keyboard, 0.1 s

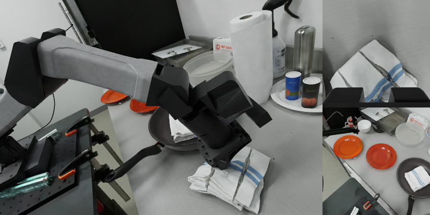R 20 381 289, 37 92 11, 16 5 -99, 8. Camera 445, -18 51 84, 94 33 0

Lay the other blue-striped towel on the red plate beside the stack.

> r1 x8
